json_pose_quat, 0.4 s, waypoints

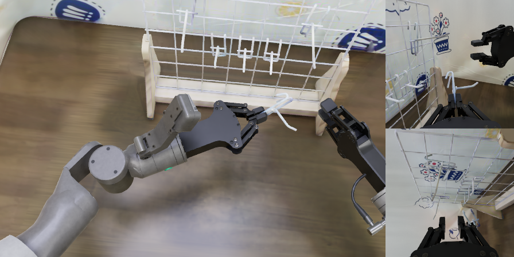R 478 -130 273, 80 60 0, 8 -11 -99, 21. L 493 -40 212, 44 -90 8, -90 -44 1, 4. Camera 131 36 905, 42 4 -90, 10 -100 0
{"right": {"position": [0.478, -0.130, 0.273], "rotation": [0.609, -0.653, 0.270, -0.359], "gripper": 0.021}, "left": {"position": [0.493, -0.040, 0.212], "rotation": [0.392, 0.577, -0.356, 0.622], "gripper": 0.004}}

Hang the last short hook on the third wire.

{"right": {"position": [0.427, -0.117, 0.242], "rotation": [0.553, -0.678, 0.196, -0.444]}, "left": {"position": [0.486, -0.047, 0.232], "rotation": [0.411, 0.547, -0.329, 0.651], "gripper": 0.000}}
